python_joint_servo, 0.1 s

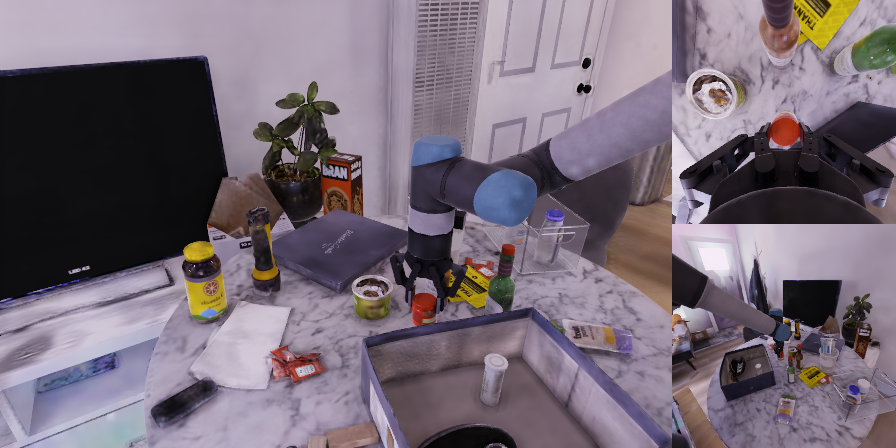R joints -188 -59 99 -130 -90 62, 634 50 98, 0 0 -100, -94 -35 0, 42. Camera 265 604 582, 66 -60 -44, -69 -73 -3
arm.servo_j([-3.276, -1.023, 1.720, -2.267, -1.568, 1.079])
arm.gripper.move(0.042)

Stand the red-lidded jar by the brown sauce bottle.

arm.servo_j([-3.280, -1.003, 1.716, -2.283, -1.568, 1.087])
arm.gripper.move(0.002)
